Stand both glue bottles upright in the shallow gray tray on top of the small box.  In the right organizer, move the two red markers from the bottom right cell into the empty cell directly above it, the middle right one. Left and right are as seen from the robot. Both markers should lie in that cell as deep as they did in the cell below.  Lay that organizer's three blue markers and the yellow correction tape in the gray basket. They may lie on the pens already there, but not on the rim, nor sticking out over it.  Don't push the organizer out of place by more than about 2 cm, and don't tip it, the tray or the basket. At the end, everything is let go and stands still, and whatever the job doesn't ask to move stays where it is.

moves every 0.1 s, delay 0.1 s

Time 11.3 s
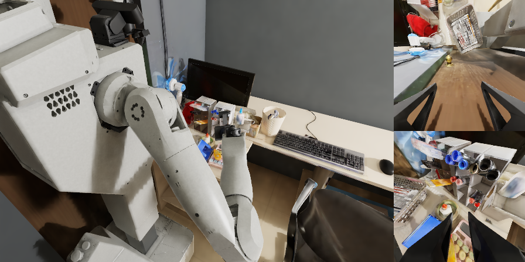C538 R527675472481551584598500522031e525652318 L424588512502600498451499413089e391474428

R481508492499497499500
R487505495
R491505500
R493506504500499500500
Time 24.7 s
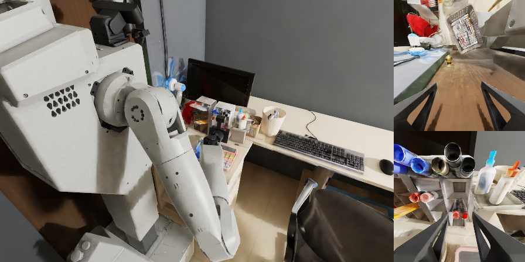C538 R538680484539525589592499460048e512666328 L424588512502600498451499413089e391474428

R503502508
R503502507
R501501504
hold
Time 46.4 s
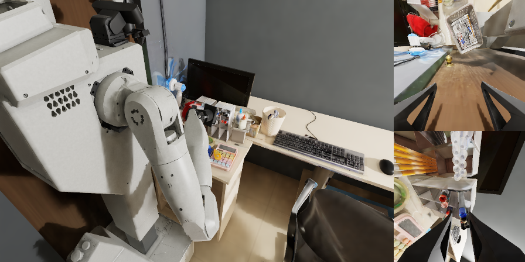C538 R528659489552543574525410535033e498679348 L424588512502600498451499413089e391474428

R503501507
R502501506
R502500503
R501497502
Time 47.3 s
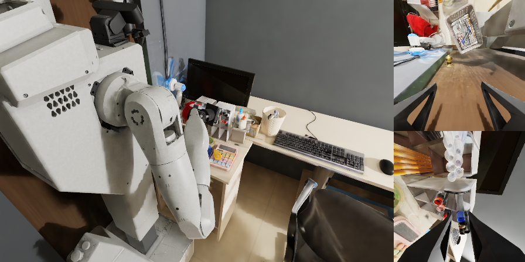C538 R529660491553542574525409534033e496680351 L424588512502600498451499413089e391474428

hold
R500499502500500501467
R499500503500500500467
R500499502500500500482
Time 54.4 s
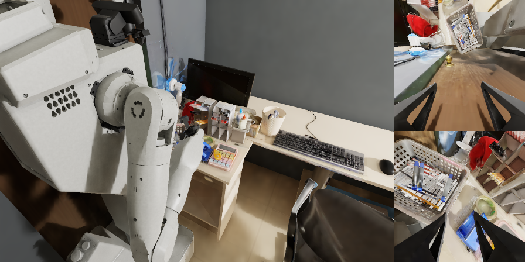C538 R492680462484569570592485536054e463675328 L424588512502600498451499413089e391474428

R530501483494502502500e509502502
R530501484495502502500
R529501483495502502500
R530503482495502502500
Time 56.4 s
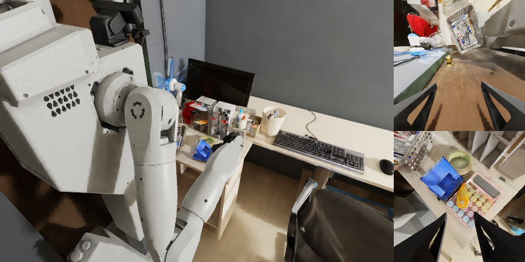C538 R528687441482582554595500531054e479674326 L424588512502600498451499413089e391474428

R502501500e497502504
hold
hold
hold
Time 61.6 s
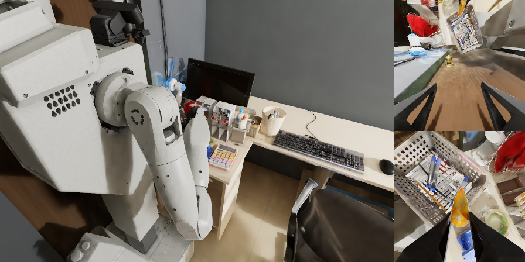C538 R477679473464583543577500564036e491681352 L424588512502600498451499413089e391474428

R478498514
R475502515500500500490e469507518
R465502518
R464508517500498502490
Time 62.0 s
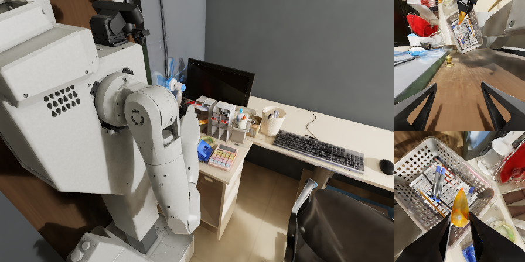C538 R467680479464582543577500564036e481684358 L424588512502600498451499413089e391474428

R475516515
R486517511e458501505
R490518506e452500501
R488519504e455498498
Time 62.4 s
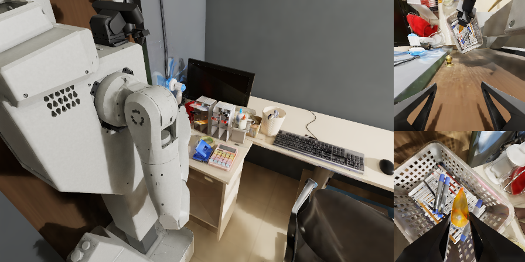C538 R462686484466583544577498564036e470685362 L424588512502600498451499413089e391474428

R488519501
R494512500e493499495 Le500500500
R498506499
R499507499
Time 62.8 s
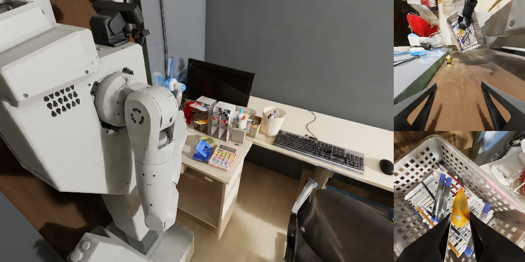C538 R458692484464583543576500565036e461685361 L424588512502600498451499413089e391474428

R499509500e490499497
R498509500e489499498
R497510500
R497509500
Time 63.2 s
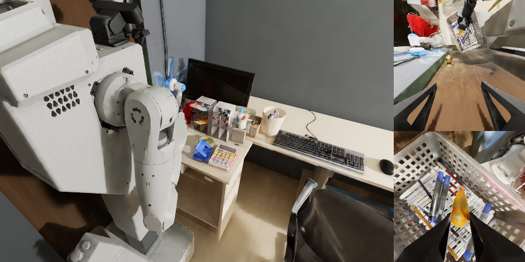C538 R458694484464583543576499565036e459684360 L424588512502600498451499413089e391474428

R498508500
R498507500
R498505500
R498502499
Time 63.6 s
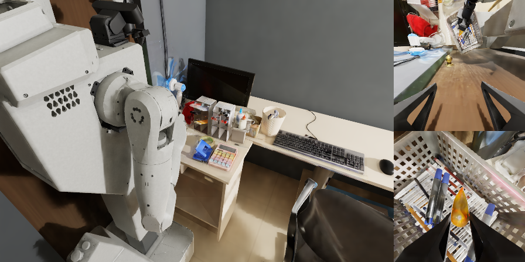C538 R458697485464583543576499565036e458684360 L424588512502600498451499413089e391474428

hold
hold
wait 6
R500500500500500500521
R500500500500500500521
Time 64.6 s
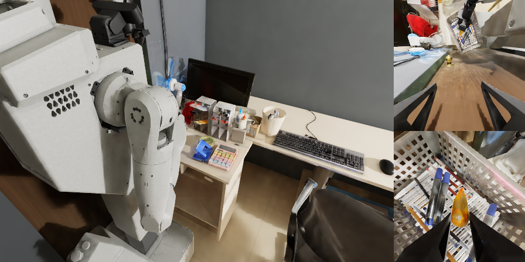C538 R458697484464583543576500565036e458684359 L424588512502600498451499413089e391474428

R500500500500500500519
hold
hold
hold
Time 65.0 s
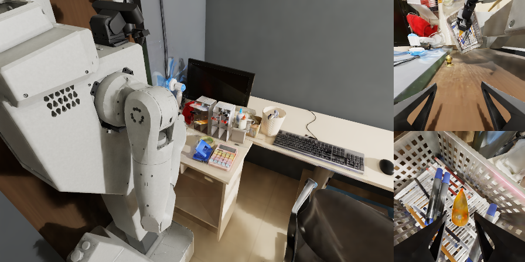C538 R458697484464583543576500565055e458684360 L424588512502600498451499413089e391474428

hold
R500486500
R500471500
R505455497
R511446497
R514452494
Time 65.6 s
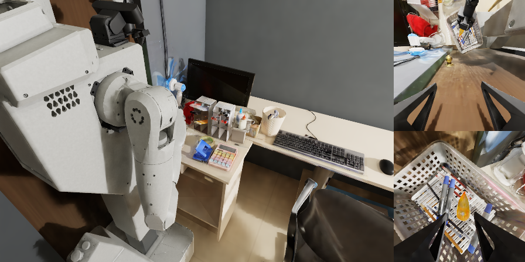C538 R457683482461582542576503565055e463685363 L424588512502600498451499413089e391474428

R514460494e528502512
R509478496e515501507
R505493500
hold
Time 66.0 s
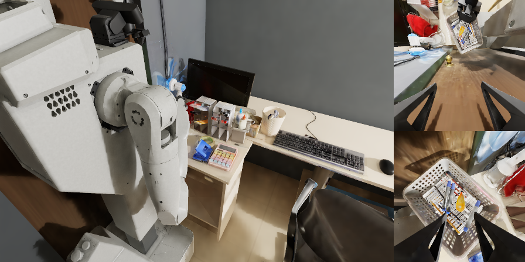C538 R461672481463582544576500565055e471685366 L424588512502600498451499413089e391474428

hold
hold
hold
hold
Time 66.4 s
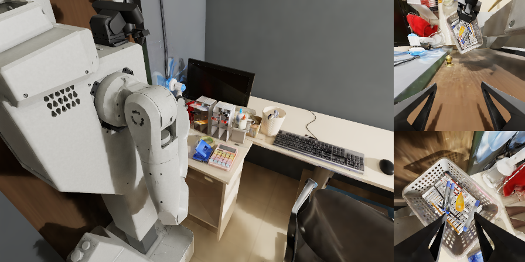C538 R461672481463582544576500565055e472685367 L424588512502600498451499413089e391474428

hold
hold
hold
hold
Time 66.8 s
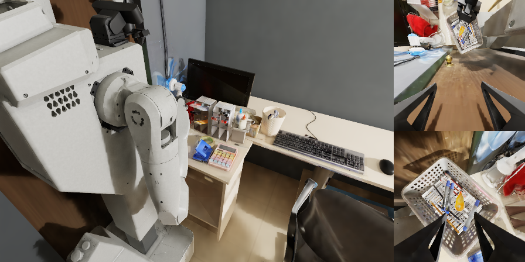C538 R461672481463582544576500565055e472685366 L424588512502600498451499413089e391474428

hold
hold
hold
hold
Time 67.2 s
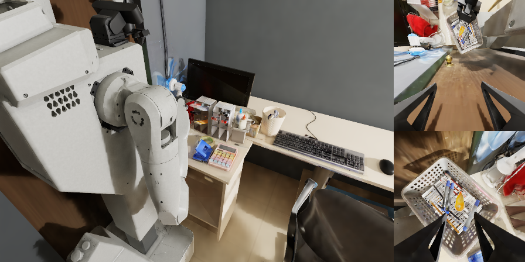C538 R461672481463582544576500565055e472685366 L424588512502600498451499413089e391474428

done
